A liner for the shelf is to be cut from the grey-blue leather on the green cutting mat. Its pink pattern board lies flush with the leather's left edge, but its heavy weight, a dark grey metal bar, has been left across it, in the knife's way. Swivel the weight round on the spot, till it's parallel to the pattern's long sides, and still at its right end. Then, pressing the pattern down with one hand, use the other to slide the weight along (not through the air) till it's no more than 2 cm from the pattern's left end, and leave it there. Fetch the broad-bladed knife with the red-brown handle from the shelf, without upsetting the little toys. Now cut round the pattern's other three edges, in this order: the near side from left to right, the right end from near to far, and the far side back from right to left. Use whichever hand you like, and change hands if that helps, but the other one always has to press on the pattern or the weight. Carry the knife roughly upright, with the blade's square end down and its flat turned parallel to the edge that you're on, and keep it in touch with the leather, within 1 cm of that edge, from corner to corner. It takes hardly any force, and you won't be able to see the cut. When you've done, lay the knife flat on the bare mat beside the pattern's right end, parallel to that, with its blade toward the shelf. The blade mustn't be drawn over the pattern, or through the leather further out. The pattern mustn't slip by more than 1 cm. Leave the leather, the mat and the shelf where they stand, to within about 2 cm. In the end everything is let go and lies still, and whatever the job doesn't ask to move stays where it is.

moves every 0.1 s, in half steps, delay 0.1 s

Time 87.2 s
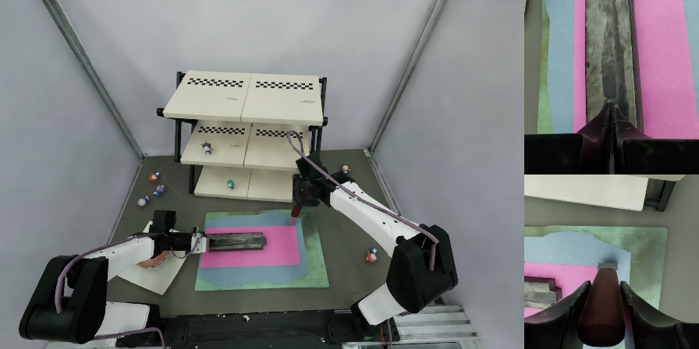C550 R531670363486582555599515503031 L457694336586548519499538408000

R504510496 L464580450470492533500
R506510496 L464580450470492533500
R504510496 L464580450470492533500
R504508496 L464580450470492533500
R504508496 L464580450470492533500
R496508490 L464580450470492533500
R487508485 L464582450470492533500
R463508472 L464582450470492533500
R440508459498498502490 L464582450470492533500
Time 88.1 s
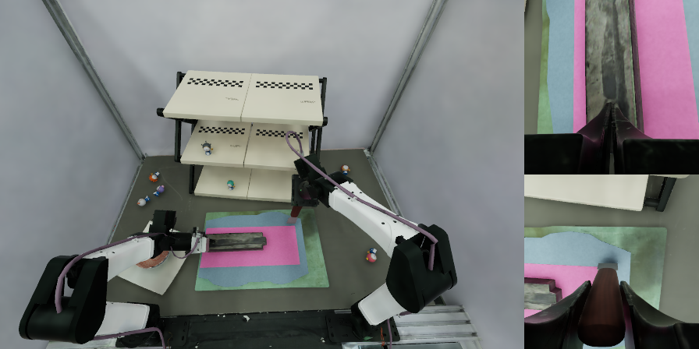C550 R530670363489582556599512502031 L457694336586548519499538408000

R420510462496498504490 L464580450470492533500
R409510468494498508490 L464580450470492533500
R411510480494502508490 L464580450470492533500
R411510484492502510490 L464580450470492533500
R411510482492502510490 L464580450470492533500
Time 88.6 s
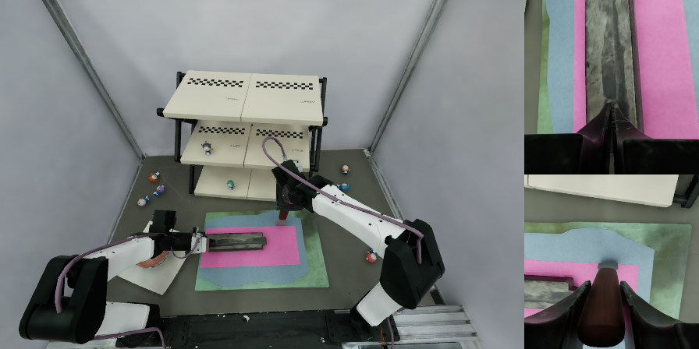C550 R517670360491581559600509503031 L457694336586548519499538408000

R409510482490502510490 L464580450470490533500
R409510480490500510490 L464582450470492533500
R409510480490500510490 L464582450470492533500
R411510480490500510490 L464582450470490533500
R411510480490502510490 L464580450470490533500
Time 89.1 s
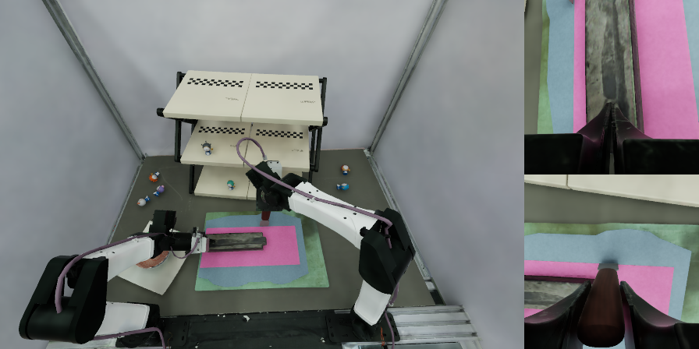C550 R501670359490581558599509504031 L457694336586548519499538408000

R411512480490502510490 L464582450470492533500
R411512480490502508490 L464584450470490533500
R413512480490500508490 L464582450470490533500
R413512480490500506490 L464582450470490533500
R413512480492500506490 L462582450468490533500
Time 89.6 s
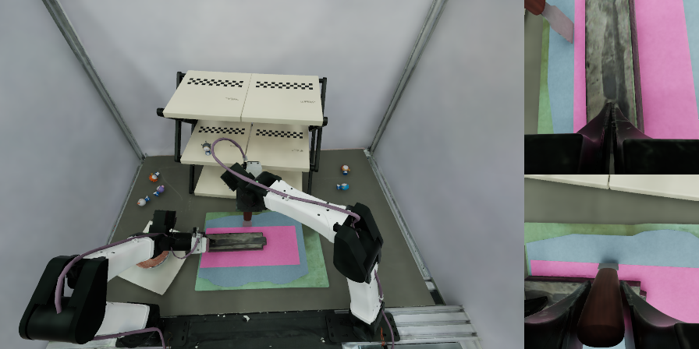C550 R486670359489581558599511503031 L457694336586548519499539408000

R415512480492502506490 L462582450468490533500
R415512480492502506490 L464582450468490533500
R417514480490502504490 L464582450468490533500
R419514480490500504490 L462582450468490533500
R425514480490500502490 L462582450468490533500
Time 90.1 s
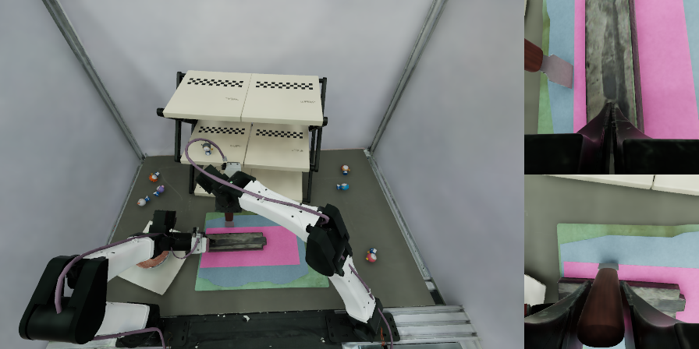C550 R468670359488580559599512503031 L457694336586548519499539408000

R449514480490500502490 L464582450468490533500
R459516480490500506490 L462582450468490533500
R469516478490500510490 L464582450468490533500
R469516480487500511490 L464582450468490533500
R461516480489500516490 L462582450468490533500
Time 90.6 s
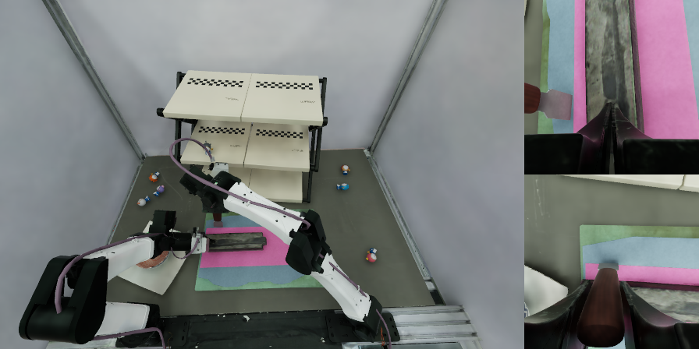C550 R459670358487580559599514503031 L457694336586548519499539408000

R455518480489498518490 L462582450468490533500
R457518480489496518490 L464582450468490533500
R455518480489496518490 L464582450468490533500
R453518482489494518490 L464582450468490533500
R453518482489494518490 L462582450468490533500
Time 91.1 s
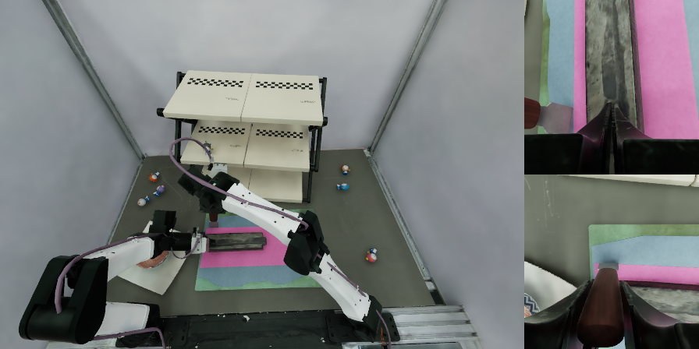C550 R457670358484579559598519501031 L457694336586548519499539408000

R451518482491494518490 L462582450468490533500
R457518482491494516490 L462582450468490533500
R463518482491494514490 L464582450468490533500
R469518482489494512490 L464582450468490533500
R475518483490494510490 L464582450468490533500
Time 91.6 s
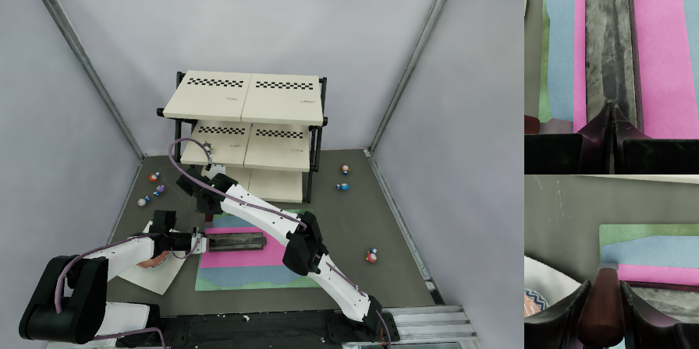C550 R453671358481579559597523501031 L457694336586548519499539408000

R477518483490494508490 L462582450468490533500
R479518483490494508490 L462582450468490533500
R481518485492496506490 L464582450468490533500
R483518485492496504490 L464582450468490533500
R487518485492496504490 L464582450468490533500
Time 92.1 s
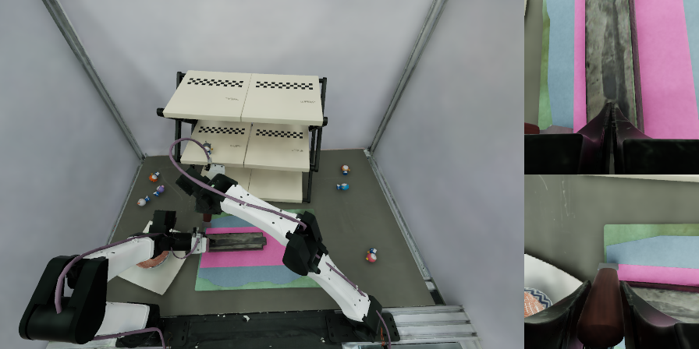C550 R452671358479578558597526501031 L457694336586548519499539408000

R489516485492496502490 L462582450470490533500
R491518486492494500490 L464582450468490533500
R493516486492496500490 L464582450468490533500
R493516486492496500490 L462582450468490533500
R495516484492496500490 L462582450468490533500
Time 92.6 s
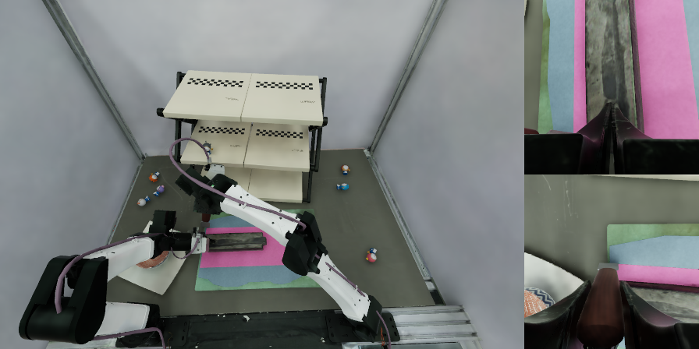C550 R451671358478578558596527501031 L457694336586548519499539408000

R495516484492496498490 L464582450468490533500
R497516484492496498490 L464582450468490533500
R491516484494496502490 L464582450468490533500
R489518483494496502490 L464582450468490533500
R489518485494496504490 L462582450468490533500
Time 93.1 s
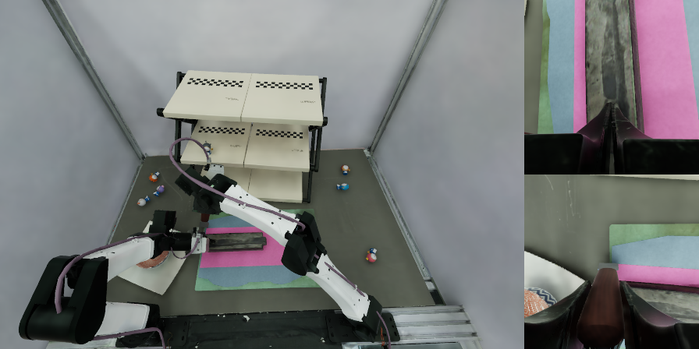C550 R450671358476578558596528501031 L457694336586548519499539408000

R488518489494496504490 L464582450470490533500
R502518500494496502490 L464582450468490533500
R515518513494496500490 L462582450468490533500
R517498515498496502490 L462582450468490533500
R517480513498496504490 L464582450468490533500
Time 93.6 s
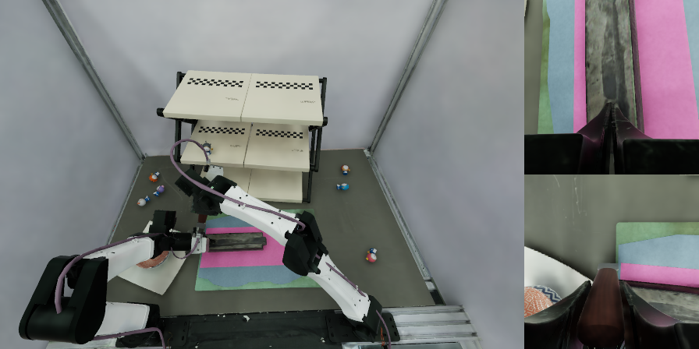C550 R448672358473578557595532501031 L457694336586548519499539408000

R514464507502496506490 L464582450468490533500
R514448507504496508490 L462582450468490533500
R516438507506498508490 L462582450468490533500
R518426507508498510490 L462582450468490533500
R530408503512498511490 L464582450468490533500
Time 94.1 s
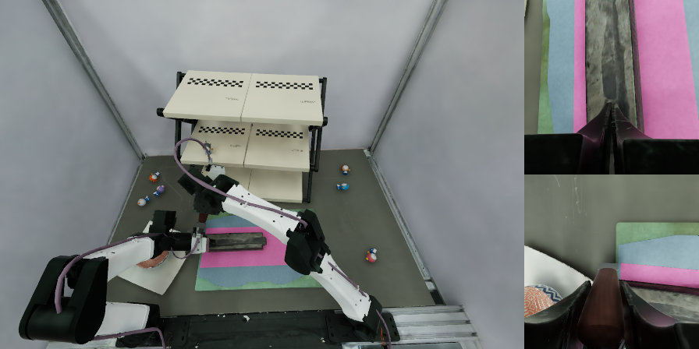C550 R449672358472578556594533501031 L457694336586548519499539408000

R540390500518498511490 L464582450470490533500
R564378493524500509490 L462582450470490533500
R586368494532504504490 L462582450468490533500
R572374503534504506490 L462582450468490533500
R566368511542506508490 L462582450468490533500
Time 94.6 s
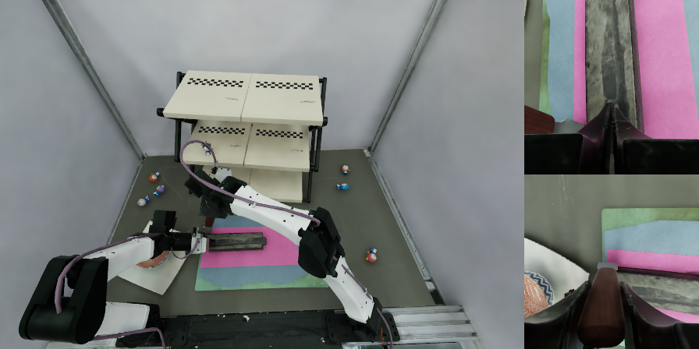C550 R457669353474580554595530502031 L457694336586548519499539408000

R563374513546506508490 L464582450468490533500
R572390507544506502490 L462582450468490533500
R582384506546506502490 L462582450468490533500
R584374508548508502490 L462582450468490533500
R592376506550508502490 L464582450468490533500
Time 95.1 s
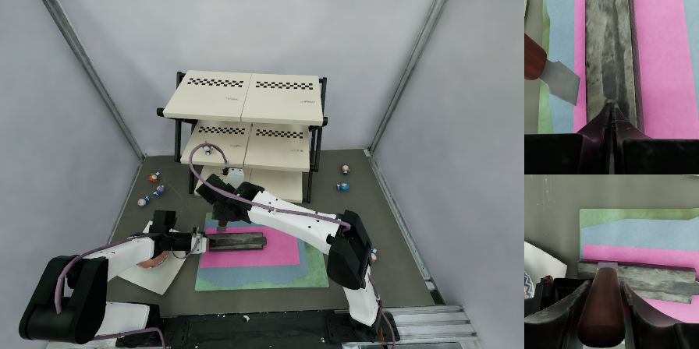C550 R470664349478575563597524505031 L457694336586548519499539408000

R569384513544508504490 L464582450468490533500
R571392513544508504490 L462582450468490533500
R577400514544510502490 L462582450468490533500
R596410505544510498490 L462582450468490533500
R576408510540510500490 L464582450468490533500
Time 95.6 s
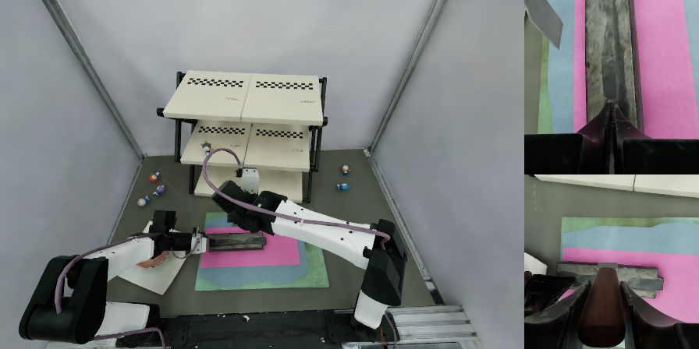C550 R483658346482567572598518508031 L457694336586548519499539408000

R575406516542510504490 L462582450468490533500
R581416522542510504490 L462582450468490533500
R595438519540510500490 L462582450468490533500
R603442523540510500490 L464580450470490533500
R602440535542510504490 L462582450470490533500
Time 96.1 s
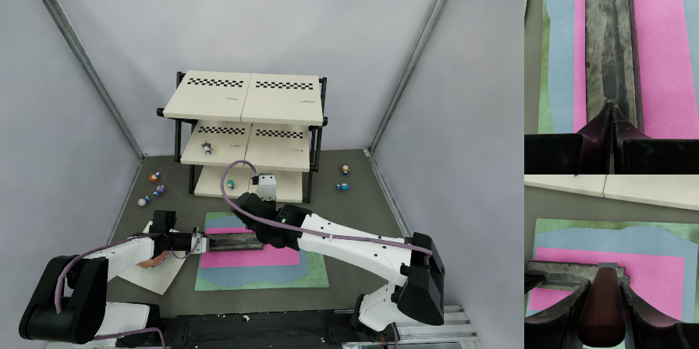C550 R497657342485559579599511510031 L457694336586548519499539408000

R606446541542512504490 L462582450468490533500
R608452543542514504490 L462582450468490533500
R604452541542512504490 L464582450468490533500
R600452539542512504490 L464582450468490533500
R576446538538510504490 L462582450468490533500
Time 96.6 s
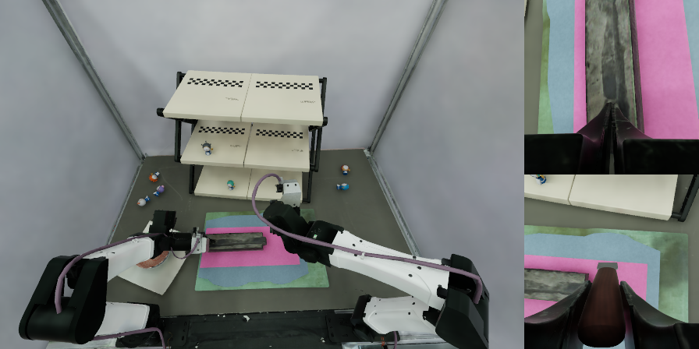C550 R515661344488550586599506510031 L457694336586548519499539408000

R574446536538510504490 L462582450468490533500
R576450534538508504490 L462582450468490533500
R591462532538508504490 L464582450468490533500
R577454528534506506490 L464582450468490533500
R561446529534504506490 L462582450468490533500
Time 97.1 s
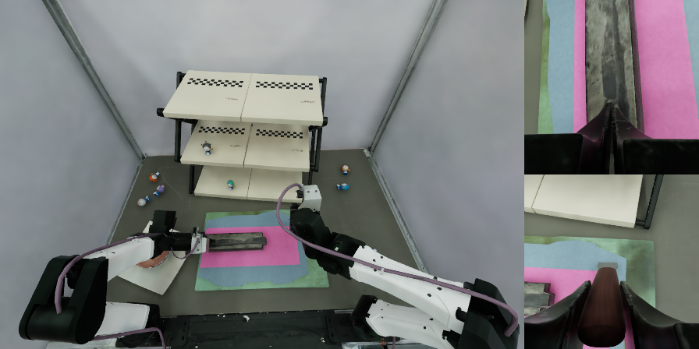C550 R530665346494542591600501507031 L457694336586548519499539408000

R545444526532502506490 L462582450468490533500
R545452524530502505490 L464582450468490533500
R545452520528504505490 L464582450468490533500
R537448520528502505490 L464582450468490533500
R531444520528502505490 L462582450468490533500
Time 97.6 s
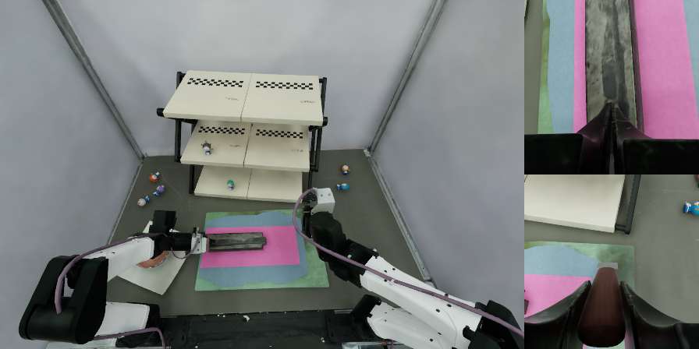C550 R539667348494537593600499506031 L457694336586548519499539408000

R523444519526502505490 L462582450468490533500
R521446519526504505490 L462582450468490533500
R523446517526504507490 L462582450468490533500
R527448517526506507490 L464580450470490533500
R531446518526506507490 L464580450470490533500
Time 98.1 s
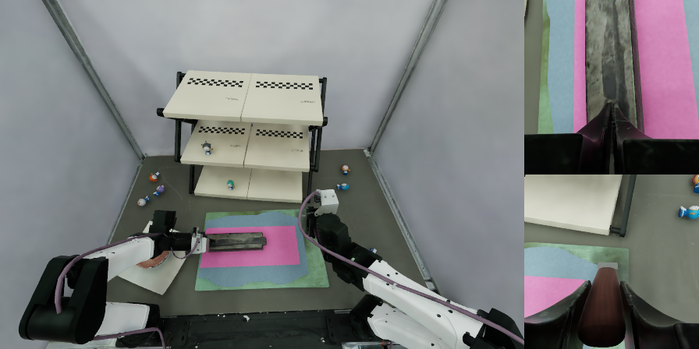C550 R542668348494534594600498508031 L457694336586548519499539408000

R525442517526506507490 L462582450468490533500
R517442517524504505490 L462582450468490533500
R513442515522504505490 L462582450468490533500
R511442515522504507490 L464582450468490533500
R513442515522506507490 L464582450468490533500
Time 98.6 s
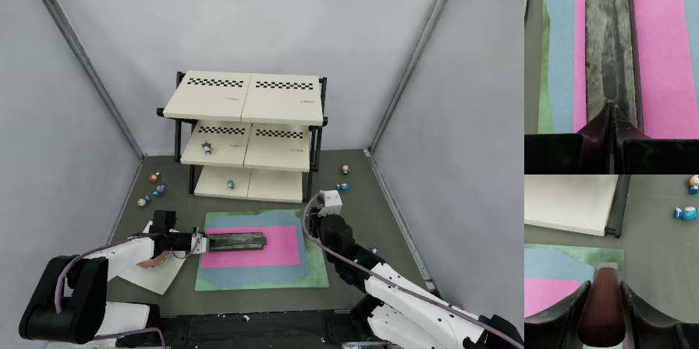C550 R544668349494533594600498507031 L457694336586548519499539408000

R513442515522506507490 L462582450468490533500
R511446513520506507490 L462582450468490533500
R508460510516504505490 L462582450468490533500
R506476508508504502490 L462582450468490533500
R504488506 L462582450468490533500
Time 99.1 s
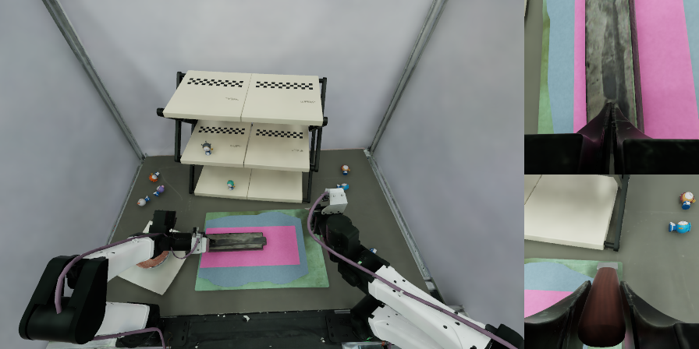C550 R545662350494525597600500507031 L457694336586548519499539408000

R504496502 L462582450468490533500
L462582450468490533500
L464582450468490533500
L464582450468490533500
L462582450468490533500
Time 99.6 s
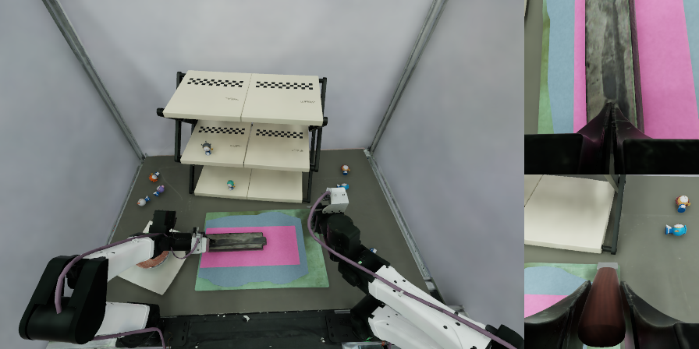C550 R545661351495523597600500505031 L457694336586548519499539408000

L462582450468490533500
R498504498 L462582450468490533500
R498506498 L462582450468490533500
R498506498 L464582450468490533500
R498504498 L464580450470490533500
R500504498 L462580450470490533500
L462582450468490533500
L462582450468490533500
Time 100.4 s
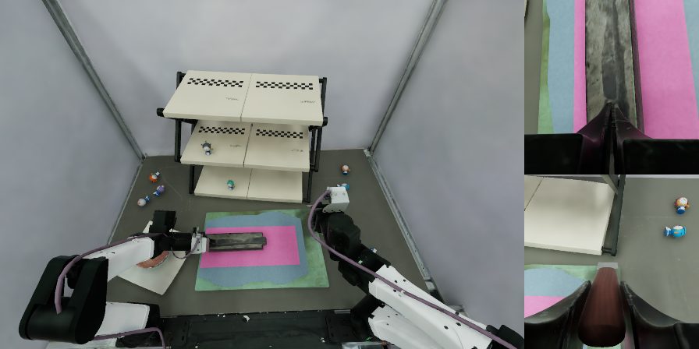C550 R545660351495523597600501505031 L457694336586548519499539408000

L462584450468490533500
L462582450468490533500
L464582450468490533500
L462582450468490533500
R498508498500498500505 L462582450468490533500
R498516498 L464582450468490533500
R496538494496500500500 L464580450468490533500
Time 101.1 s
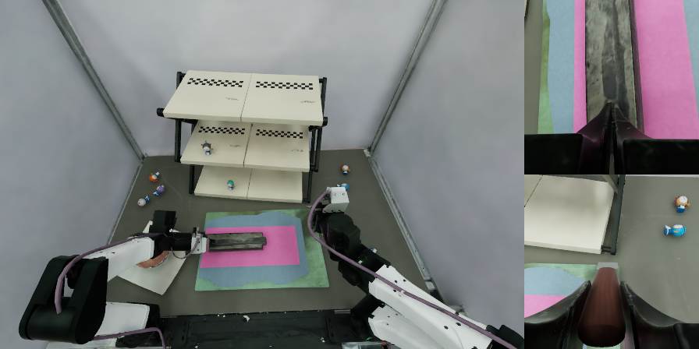C550 R545660351496524597600500505031 L457694336586548519499539408000

R496562490494500500500 L464582450468490533500
R497580486492500500500 L462582450468490533500
R497590482492502500500 L462582450468490533500
R495578476490502504500 L464582450468490533500
R495564472490502506500 L464582450468490533500
